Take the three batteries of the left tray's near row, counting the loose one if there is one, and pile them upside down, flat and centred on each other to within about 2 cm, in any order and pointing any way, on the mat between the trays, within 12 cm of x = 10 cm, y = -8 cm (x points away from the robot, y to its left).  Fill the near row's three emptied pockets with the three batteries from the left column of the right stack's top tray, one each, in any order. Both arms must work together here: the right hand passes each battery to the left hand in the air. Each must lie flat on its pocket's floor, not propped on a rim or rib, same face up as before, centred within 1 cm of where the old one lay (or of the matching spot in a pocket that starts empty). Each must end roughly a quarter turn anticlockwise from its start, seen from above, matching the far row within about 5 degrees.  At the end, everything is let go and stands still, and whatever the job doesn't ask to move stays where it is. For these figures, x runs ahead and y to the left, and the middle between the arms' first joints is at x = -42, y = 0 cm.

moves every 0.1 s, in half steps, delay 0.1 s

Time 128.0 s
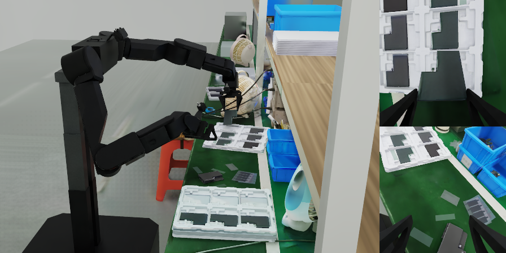C520 R515664666560562550572485432077e425657599 L548678791502592460404514526065e485594799

R478518456505516508500 L497538508
R478518456505516508500 L504528504506498499490
R478518458505514510500 L508526499508498499490
R478518458507514509500 L508530501512498499490
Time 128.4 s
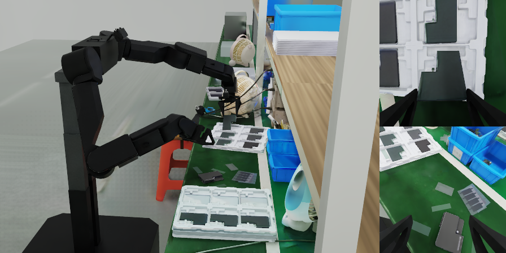C520 R513665658564562546564491424077e418658597 L548684793502593464404512526065e486599797

R480518456505516508500 L509534507514496497490
R478520456505516508500 L505540508516496496490
R478518462505514508500 L500542504514498499490
R483516470503510508500 L498534496508500501490
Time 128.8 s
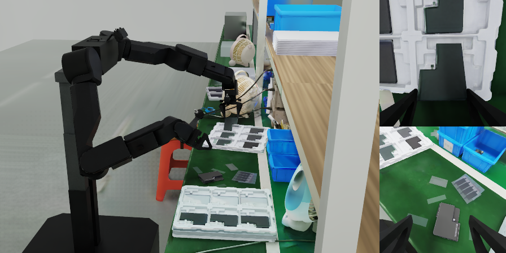C520 R511666651566562542557495418077e413658596 L550688795506596472404513525065e486600795

R484514475503508506500 L497532492508500501490
R484514477503508506500 L497532494508498501490
R482516478503508506500 L498530496506498501490
R484516479503506506500 L497530494506500501490
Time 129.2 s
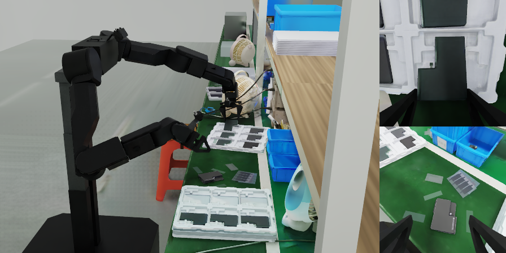C520 R510667648567563540553497415077e410658596 L550691795507597476404513525065e487602794

R486514481503506506500 L497530494506500499490
R486514477501508506500 L497528494506500499490e499520492
R486514483501506506500 L495524494
R487514489 L495516492
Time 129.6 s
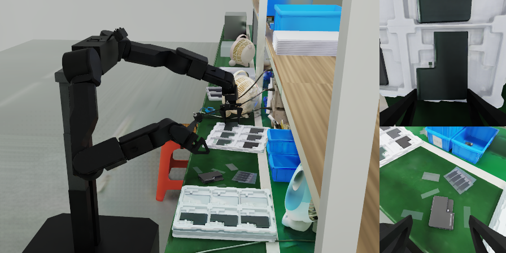C520 R510667645568563538550499413077e409658595 L550694795508597479404514525065e487604793

R489514493 L497512492
R489514493 L497512494
R489514493 L497512494
R491510495 L497512494
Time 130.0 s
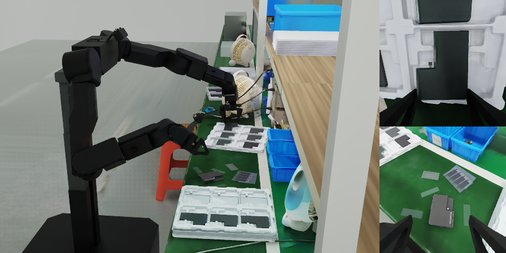C520 R509668645567564538550499413077e408658595 L550695795508597479404513525065e487604793

R496504496 L496510496
L496506498
L498506498
L498504498
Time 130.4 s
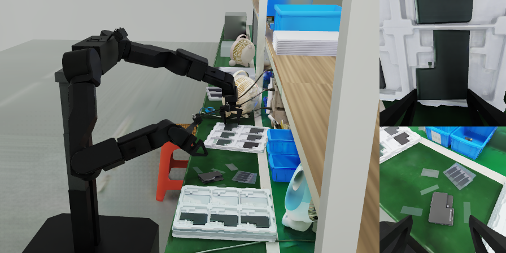C520 R508668644567564538549500413077e407658595 L550695795508598480404513525065e487605792

L498504498
hold
hold
L498502498500500502514
L500502498500500502509
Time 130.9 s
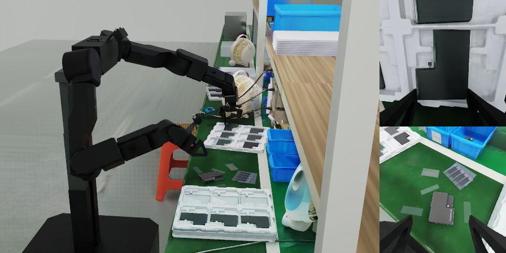C520 R508668644567564538549500413077e407658595 L550696795508598480404513525066e487605792

L502498498500500500507
L509488509
L507488509
L507488507
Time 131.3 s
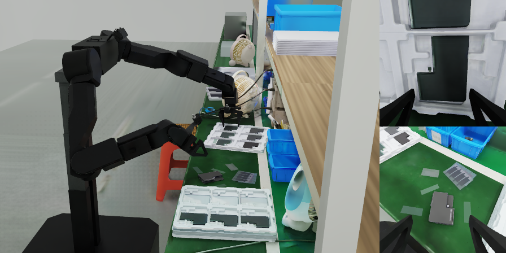C520 R508668644567564538549500413077e407658595 L549697793506598480404511526074e487606791

L505492506
L504494504
L507488505
L507484507502502498500
L509472507500504496500
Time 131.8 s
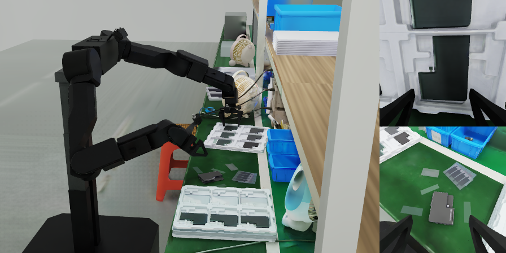C520 R508668644567564538549500413077e407658595 L550696793507598480404512526074e487605792

L507466509
L502456502498504500500
L499450490496504502500
L490446463491504509500
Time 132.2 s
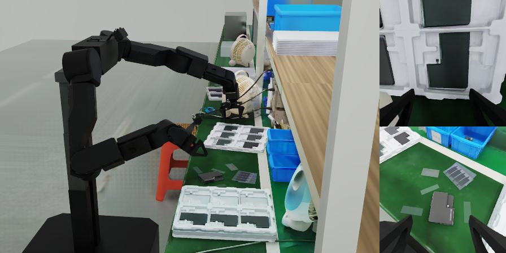C520 R508668644567564538549500413077e407658595 L551689793507597479405513527074e487601794

L485446445489500513500
L483448431485500515500
L483450425483502516500
L488456435487502513500
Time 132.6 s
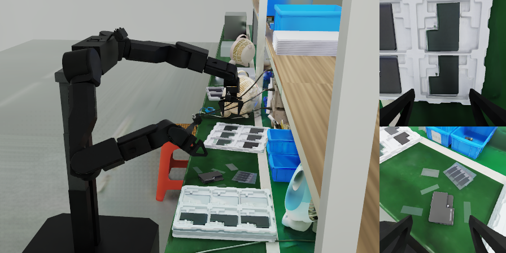C520 R508668644567564538549500413077e407658595 L547679784496596471403503524074e487595795

L493464444489502511500
L498480458492502505500
L501494474
L497498488
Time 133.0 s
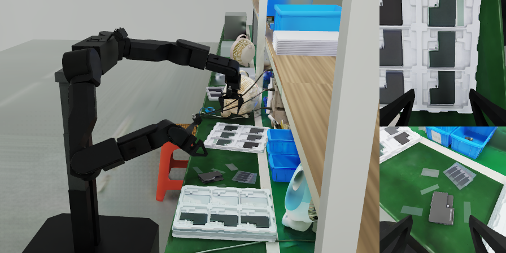C520 R508668644567564538549500413077e407658595 L546675778492594468403500524074e488593794

L497500490
L499500490
L499500490
L498500496
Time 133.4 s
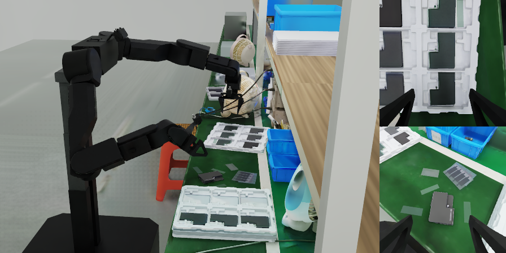C520 R508668644567564538549500413077e407658595 L546675778491594467403500525074e488593794

hold
hold
hold
hold
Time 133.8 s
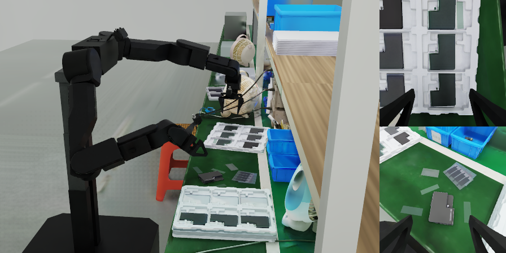C520 R508668644567564538549500413077e407658595 L546674777491594467403500525074e488593794

hold
hold
hold
hold
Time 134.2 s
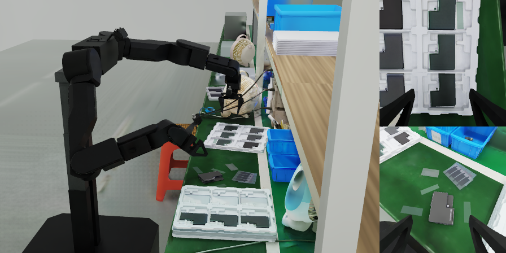C520 R508668644567564538549500413077e407658595 L546674777491594467403500525074e488593794

hold
hold
hold
hold
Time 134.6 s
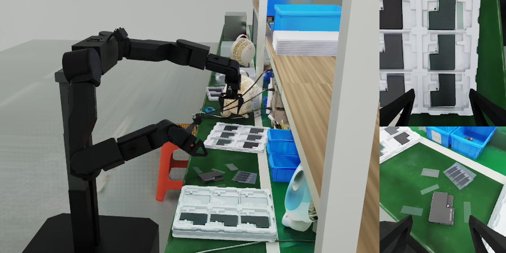C520 R508668644567564538549500413077e407658595 L546674777491594467403500525074e488593794

hold
hold
hold
hold
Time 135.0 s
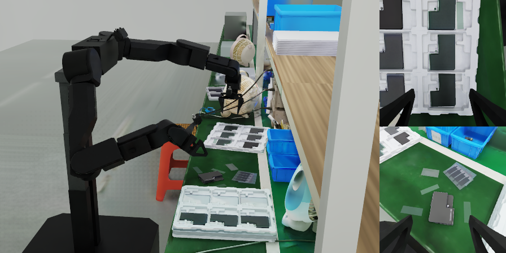C520 R508668644567564538549500413077e407658595 L546674777491594467403500525074e488593794

done
